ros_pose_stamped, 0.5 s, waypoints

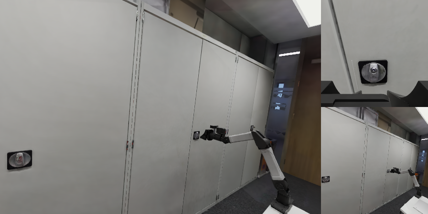R 634 28 244, 100 0 -4, 0 -100 -6, 55. Camera -200 1147 619, 82 -56 -8, -56 -82 10
pose: {position: {x: 0.6345, y: 0.0281, z: 0.2437}, orientation: {x: -0.722, y: 0.020, z: -0.691, w: 0.021}}
gripper: {position: 0.0550}

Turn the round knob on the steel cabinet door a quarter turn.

pose: {position: {x: 0.6107, y: 0.0295, z: 0.2576}, orientation: {x: -0.719, y: 0.021, z: -0.695, w: 0.022}}
gripper: {position: 0.0541}
